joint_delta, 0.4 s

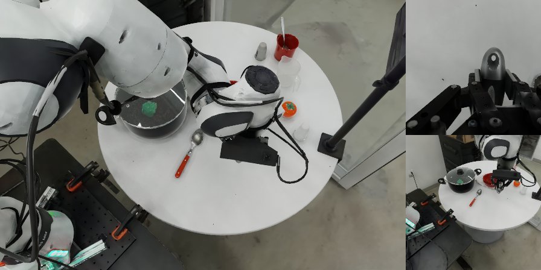R joints -11 31 -12 -120 11 149 -62, 525 -230 152, -2 0 -100, -51 86 1, 31. Camera 189 -379 956, 34 30 -89, 65 -76 0

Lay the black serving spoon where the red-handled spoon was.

R503430479378519559530469
